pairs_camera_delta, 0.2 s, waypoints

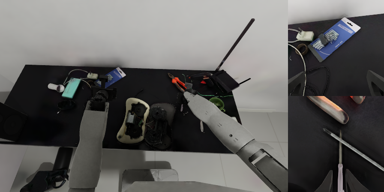R 263 31 957, 9 14 99, 97 22 -12, 18. L -225 -43 839, -8 -40 91, 99 10 13, 89. Base. Camera 893, 0 -47 -88

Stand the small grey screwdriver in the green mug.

R: position x=+4 y=+0 z=+3 rotation rx=-0.2 ry=+0.3 rz=+0.2 grip=+1 | base forward=+0 left=+0 turn_left=+0.0
